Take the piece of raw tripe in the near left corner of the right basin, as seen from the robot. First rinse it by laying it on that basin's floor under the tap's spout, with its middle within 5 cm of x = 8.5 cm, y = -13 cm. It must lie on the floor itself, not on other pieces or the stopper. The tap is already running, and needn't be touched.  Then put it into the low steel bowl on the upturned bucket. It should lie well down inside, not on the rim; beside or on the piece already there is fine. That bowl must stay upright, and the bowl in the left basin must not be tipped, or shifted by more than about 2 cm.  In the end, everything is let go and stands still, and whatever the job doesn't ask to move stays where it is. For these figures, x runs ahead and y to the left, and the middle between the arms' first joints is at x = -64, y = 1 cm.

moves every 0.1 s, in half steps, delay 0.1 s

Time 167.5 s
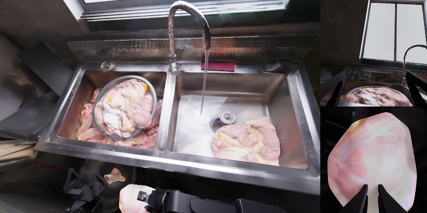C561 R454682230425565490514531594014e567661223 L407635260501434575599490489099e388718169

R458544515505504503490
R453542523509504503490
R450540518505502503490
R446534520507502503490e450544514
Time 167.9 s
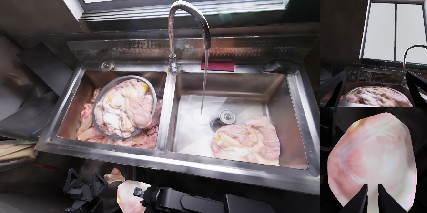C561 R446693234424565494516528595014e560670225 L407635260501434575599490489099e388718169

R445532525509504503490e448544514
R439528524507504505490
R435522526509502503490
R435522526510502502490
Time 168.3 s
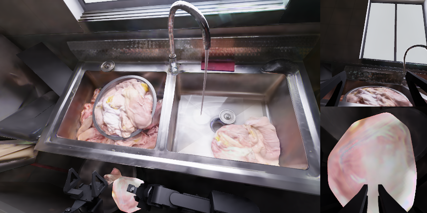C561 R435702238424565499519524595014e549678228 L407635260501434575599490489099e388718169

R431520527510502502490
R456510515
R454506517506500501490
R447508526512502500490
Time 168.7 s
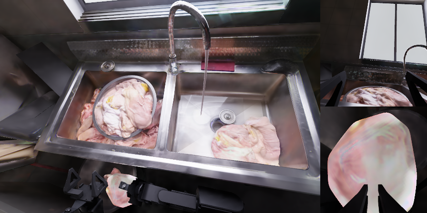C561 R425708242424565503520520596014e538682232 L407635260501434575599490489099e388718169

R428512529512502500490e428520517
R448502518508500501490e451516508
R452504517506500501490
R446504531512502500490
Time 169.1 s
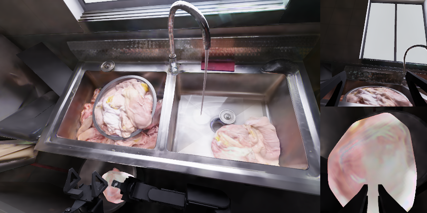C561 R415713245426567507522514597014e527685235 L407635260501434575599490489099e388718169

R432508531514502500490
R448500518510500500490
R460498516508500501490
R467500521510502498490
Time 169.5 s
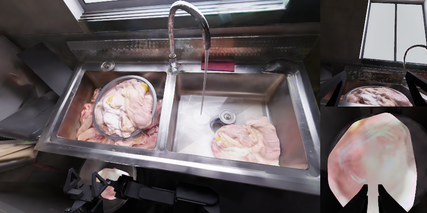C561 R405717249427567512523508597014e518686237 L407635260501434575599490489099e388718169

R465498520508502499490
R468492513506500501490
R472488512509500503490
R477488512507500503490
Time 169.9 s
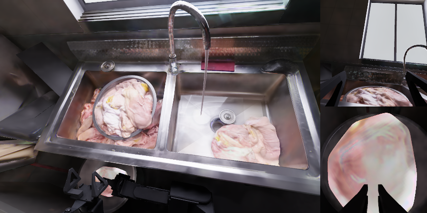C561 R400720252429569515525504597014e512686238 L407635260501434575599490489099e388718169

R479488509505500503490
R479486509507500503490
R479486507506500501490
R479486505
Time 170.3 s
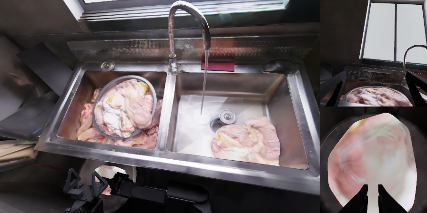C561 R397722253430569517526502597014e509686238 L407635260501434575599490489099e388718169

R483484505
R489482506505498503490
R493480505505498503490
R492478503505498505490
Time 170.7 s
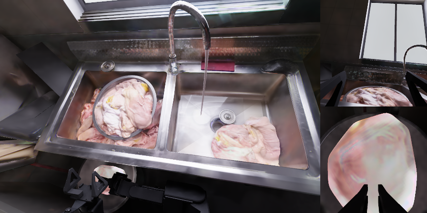C561 R396722254430570518526502596014e507686238 L407635260501434575599490489099e388718169

R492478503505498505490
R494478503
R494480501
R494482501
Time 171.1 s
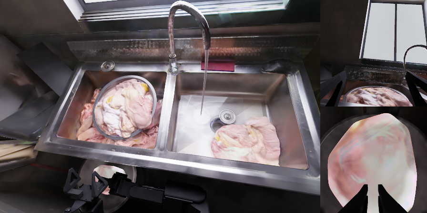C561 R396722254430569518526501597014e507686238 L407635260501434575599490489099e388718169

R496484503
R496488503
R499492504
R499494504
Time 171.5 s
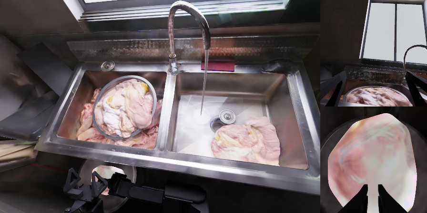C561 R395721253429568518525501597014e507686238 L407635260501434575599490489099e388718169

R501496504
R501496504
hold
hold
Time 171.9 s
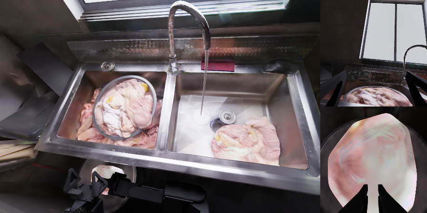C561 R395720254429568518525500597014e507685239 L407635260501434575599490489099e388718169

hold
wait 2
R490530500
R480558503
R482574501
